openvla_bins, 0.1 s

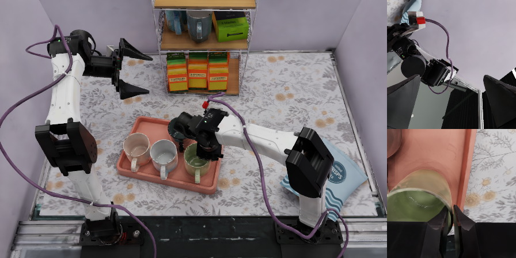R 54 89 961, 11 18 98, 99 7 -12, 5. L -130 -148 815, 95 2 32, 18 -86 -48, 90. Camera 975, -3 -50 -86

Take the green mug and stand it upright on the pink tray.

128 128 128 128 128 128 0 128 128 128 128 128 128 255
